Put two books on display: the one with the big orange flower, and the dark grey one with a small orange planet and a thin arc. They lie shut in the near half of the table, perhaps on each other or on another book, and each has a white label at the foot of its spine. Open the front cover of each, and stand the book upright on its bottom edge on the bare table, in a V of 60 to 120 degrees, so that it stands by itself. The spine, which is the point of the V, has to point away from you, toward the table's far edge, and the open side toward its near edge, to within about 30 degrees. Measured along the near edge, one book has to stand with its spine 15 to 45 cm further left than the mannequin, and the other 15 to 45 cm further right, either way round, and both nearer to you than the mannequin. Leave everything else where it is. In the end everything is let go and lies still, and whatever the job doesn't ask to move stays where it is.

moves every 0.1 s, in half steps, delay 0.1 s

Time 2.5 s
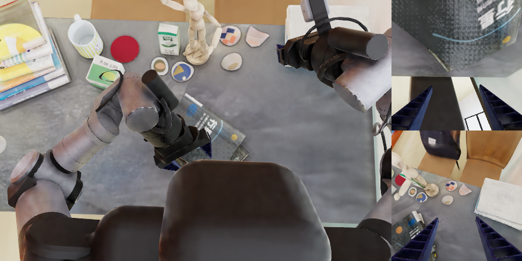C580 R551691336475579556594506534065e606668263 L501738271543584466586475545081e422694258

hold
hold
L500512502
L500524502
L497546510e489490507
L497562514e491490509
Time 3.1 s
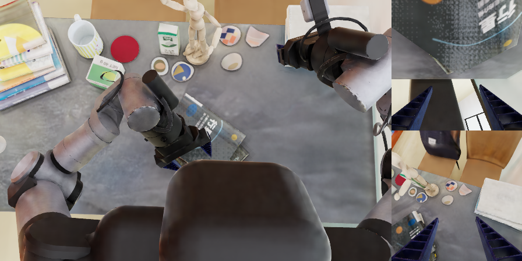C580 R551691336475579556594506534065e606668263 L501740272543584467586474545081e422694258

L490558517
L497546514
L504532515
L507524513
L508512515
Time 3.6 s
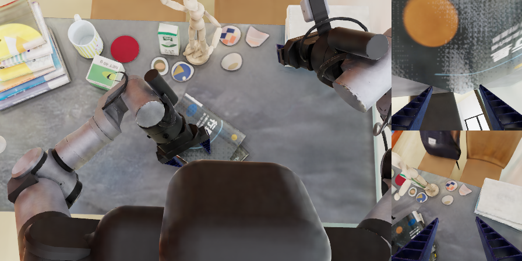C580 R551691336475579556594506534065e606668263 L501752275543584466585475545081e422694259

L510504515
L510494515
L507486511e502488520
L509476511e500484522
L507472513
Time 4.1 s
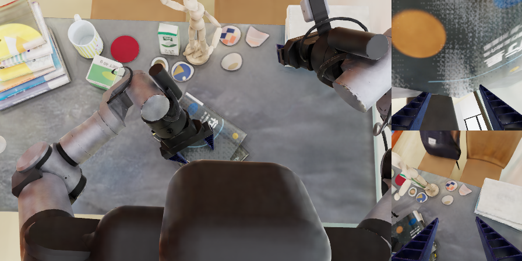C580 R551691336475579556594506534065e606668263 L504752278543584466585475546081e424692262

L508462515506500501500
L508454519508498499500
L509446529510482505500
L508442537507466511500
L511440543509458513500
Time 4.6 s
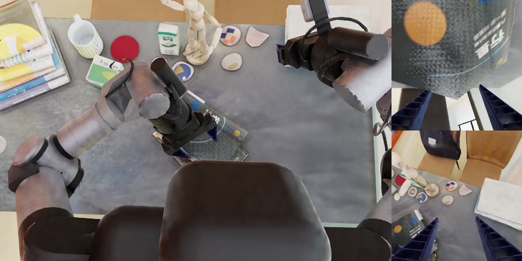C580 R551691336475579556594506534065e606668263 L505741282542586472581477553081e424689266

L511444549508454515500e497472530
L519442550518464518500e509460547
L523444551530474523500
L539460532535480526500
L550480519537482528500
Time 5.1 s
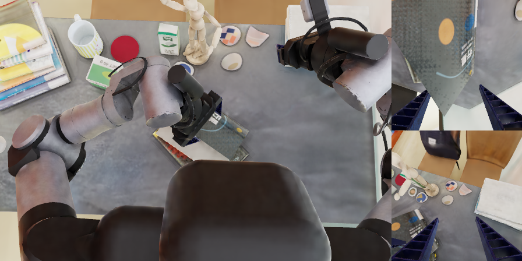C580 R551691336475579556594506534065e606668263 L509728294533594497562480576081e426682274

L552494503535486528500e591456552
L548500501531486525500e594448544
L530502503524492519500
L520500500515496512500
L506500503505496507500e521478510
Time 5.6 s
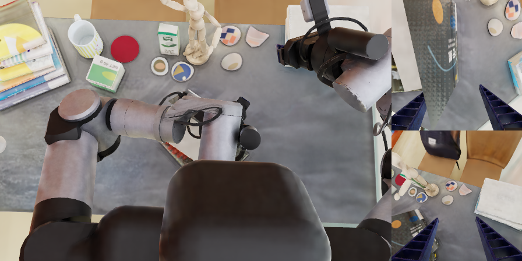C580 R551691336475579556594506534065e606668263 L521726296509595529556471578081e449674285

Le505480511
L497500506
hold
hold
L500500500500500500460
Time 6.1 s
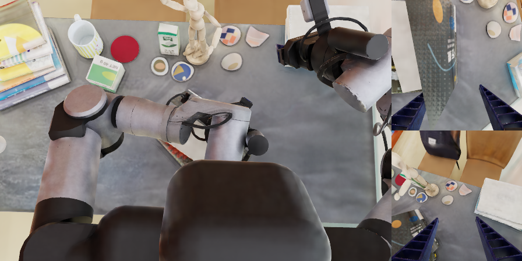C580 R551691336475579556594506534065e606668263 L521726297507595530556471578081e452671286

L500500500500500500460
L500500500500500500460
L500500500500500500460
L500500500500500500464
L500500500500500500480
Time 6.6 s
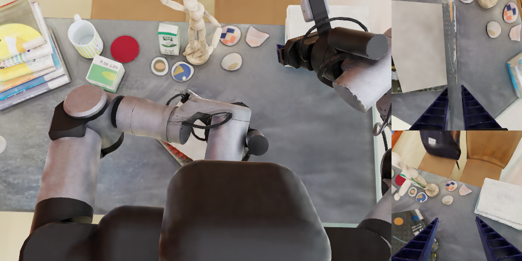C580 R551691336475579556594506534065e606668263 L521726297507595530556471578011e452671286

hold
hold
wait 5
R496502504 L496494496502500498499
R493502509 L495490493505500494499
R493502511e510480501 L501476488505500486499e472476513
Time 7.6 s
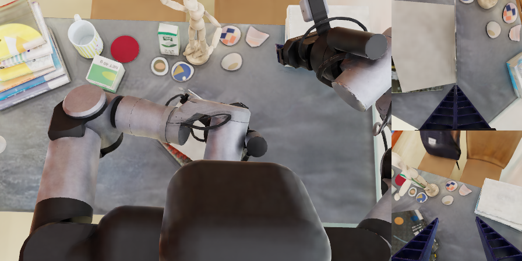C580 R551691337475579556594506534065e606667263 L521726296508595531555470578002e451671287

R493502509e516476498 L508464483502498480499e468466517
R497504508502500500500 L532454481497496476499
R495504506 L552454479491492473499
R497504506 L571456479485488472499
R495504506e506484503 L577460480481488474499e527478509
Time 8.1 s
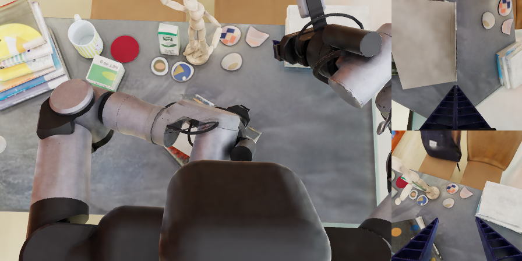C580 R549691339474578557594507534065e607664264 L527717292522593529544464582002e447667288

R493502507e508482503 L572464489479484474499e519474512
R497502508 L562464499482482476499
R497502508 L538468506480482476499
R495502508 L521470510479484474499
R495502506 L481476528481482474499
